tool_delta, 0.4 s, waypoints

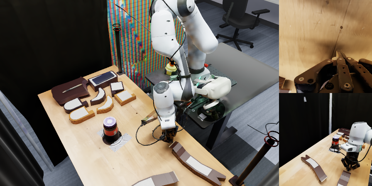R 164 918 606, 20 96 -20, 70 0 71, 1. Camera 940, 0 68 73, 100 0 0

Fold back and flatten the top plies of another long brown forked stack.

R468501471499500500500
